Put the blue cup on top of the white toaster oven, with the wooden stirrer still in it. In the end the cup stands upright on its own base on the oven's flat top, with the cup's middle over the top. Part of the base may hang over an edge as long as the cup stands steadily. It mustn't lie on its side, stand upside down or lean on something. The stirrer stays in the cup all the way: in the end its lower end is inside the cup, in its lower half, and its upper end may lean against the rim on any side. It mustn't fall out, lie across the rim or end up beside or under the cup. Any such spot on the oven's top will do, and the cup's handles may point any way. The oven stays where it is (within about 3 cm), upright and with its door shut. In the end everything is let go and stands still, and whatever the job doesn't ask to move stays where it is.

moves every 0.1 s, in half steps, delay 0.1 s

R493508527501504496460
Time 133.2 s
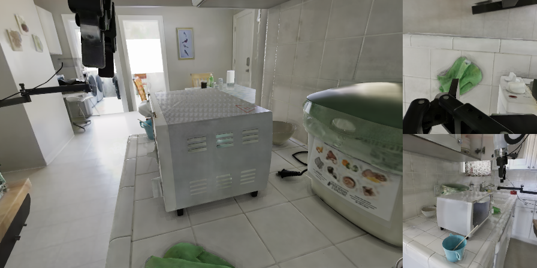C523 R469509316494597477468520593089e360411304

R484518555503506492460
R484518558503508492460
R477524573504510490461
R473524580506512489471
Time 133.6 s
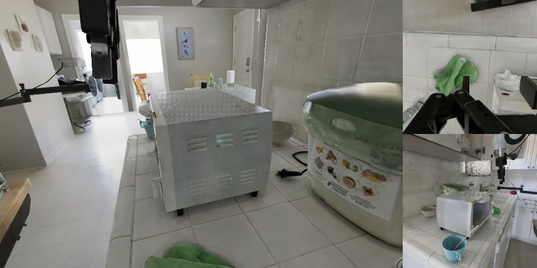C523 R468511321496597476470521593060e360411305

R468526590507514484481
R471520568506512489491
R467518569507512487500
R467516572507514487500
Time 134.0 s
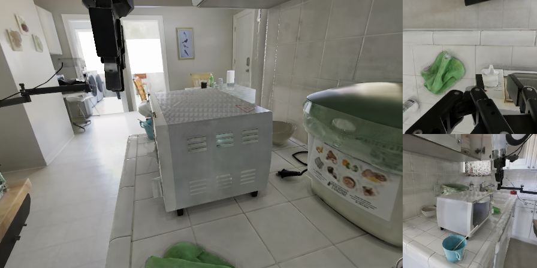C523 R466515333500597477475522594036e359411306

R464518583509514486500
R468514565507512487500
R467514569507512487500
R466516570507514487500
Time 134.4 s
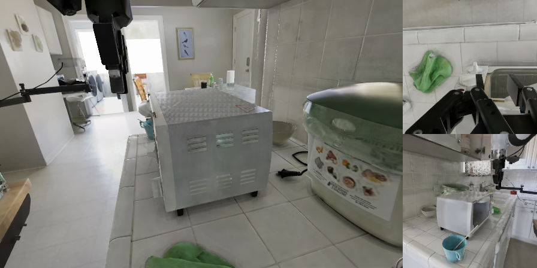C523 R463518343504598479480522596036e359411307

R463518582509514486500
R467514563506512489500
R467514566506512489500
R468516570507514487500
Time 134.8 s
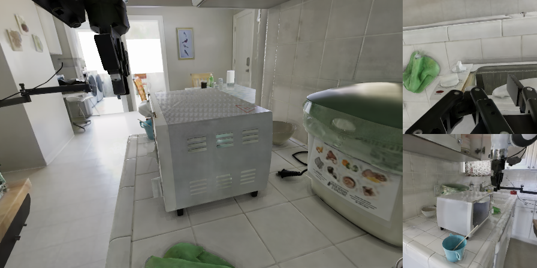C523 R459520354509598480486521597036e358411308

R468520582509514486500
R474518565507512490500
R473520566506512492500
R475522572507514490500
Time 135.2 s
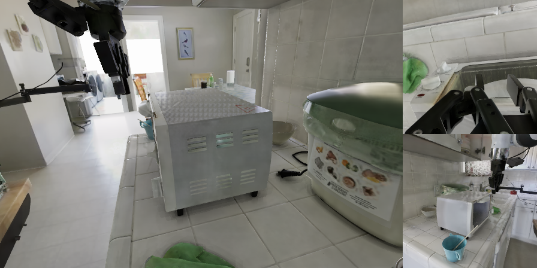C523 R455522365514597482491519598036e358412310

R474526585506514489500
R480520565504512490500
R480520568504512490500
R484518572503512489500
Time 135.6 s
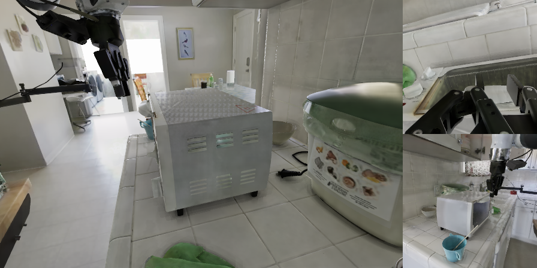C523 R451525375517597484497517599036e359412312

R484520583503512486500
R490516566502510487500
R490518572503510489500
R490518575503512489500
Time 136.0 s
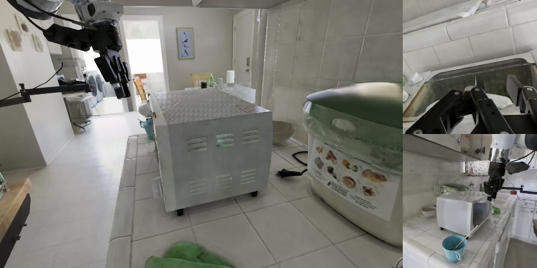C523 R448527385521596485503515599036e361412315

R488520588503512486500
R491516571503510489500
R490518575503510489500
R490520578503512489500
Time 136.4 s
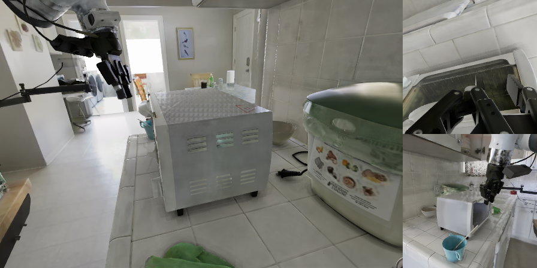C523 R445530395526595485508514599036e366412319

R487522589504512487500
R488518571503510492500
R487522575503510492500
R488522576503512489500
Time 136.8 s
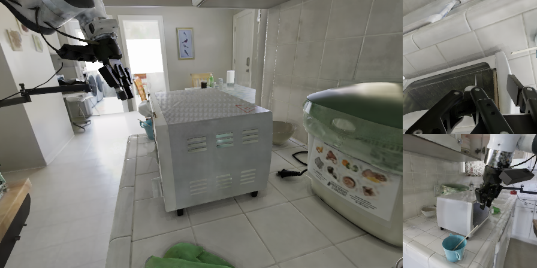C523 R442533406530594486513511599036e371413324

R487524586502514487500
R487520566499512490500
R487522569499512490500
R490524575500514489500
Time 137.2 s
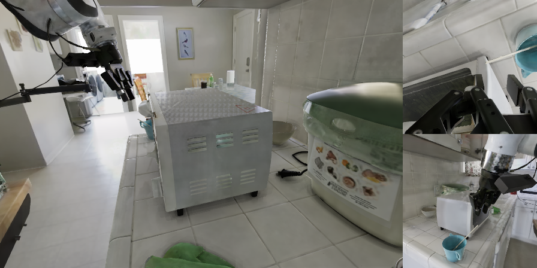C523 R439536417534593486518508598036e378416329

R488526585500514486500
R490522566499512490500
R490528569500512489500
R492532572500514489500
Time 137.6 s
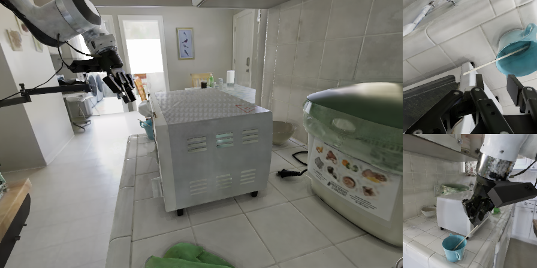C523 R436539427538591486522506597036e384419336

R492534578502514487500
R495528564500512489500
R500532557500512489500
R505530545499510490500
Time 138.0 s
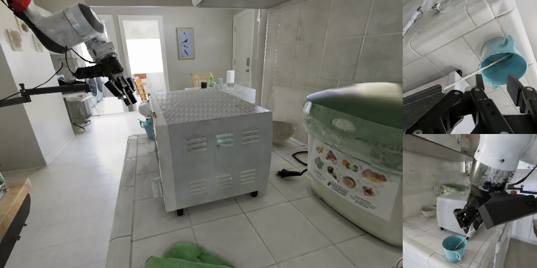C523 R433544437542590485527503596036e389424344

R508530540499510490500
R508526534500508492500
R508522528500508492500
R510518521500508492500
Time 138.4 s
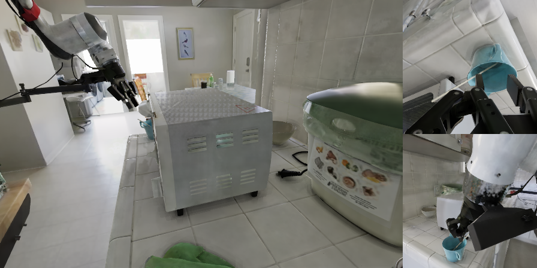C523 R433548443543589485530501595036e391429349

R511516514497506491500
R511516509497506491500
R511516506499506493500
R511516506499506493500
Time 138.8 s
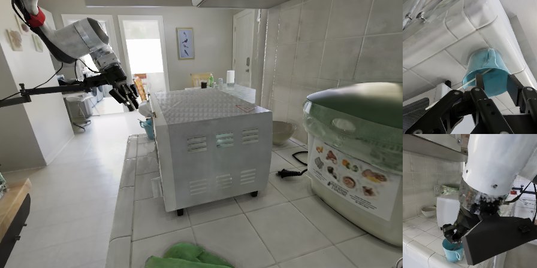C523 R433551445544588484532501595036e393432352

R511512503499504493500
R511506503499504493500
R510502501499504493500
R508498500497502494500
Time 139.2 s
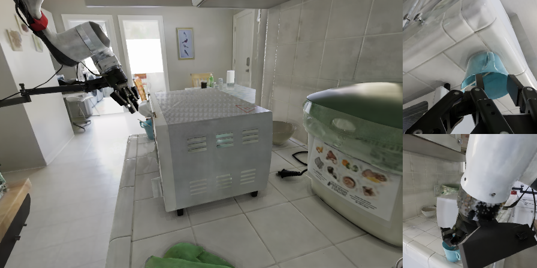C523 R433553445545588484533500594036e393433354

R508496500497502494500
R507496499497502494500
R506498500
hold
